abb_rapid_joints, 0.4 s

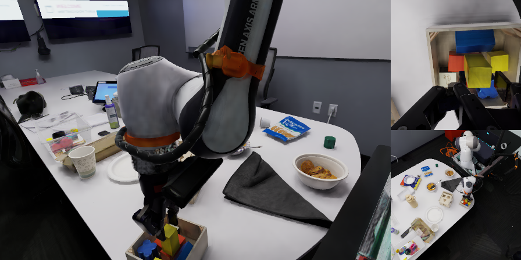R joints 29 32 14 -128 -20 159 44, 379 384 99, 0 2 -100, -26 97 2, 41. Camera 68 550 483, 68 -60 -42, -68 -73 -8
MoveAbsJ [28.8,31.8,14.0,-127.6,-20.4,159.3,43.8], vmax, fine, tool0;
g_MoveTo 40.8;

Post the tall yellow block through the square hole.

MoveAbsJ [29.6,33.7,13.2,-126.6,-20.8,159.8,44.2], vmax, fine, tool0;
g_MoveTo 41.1;
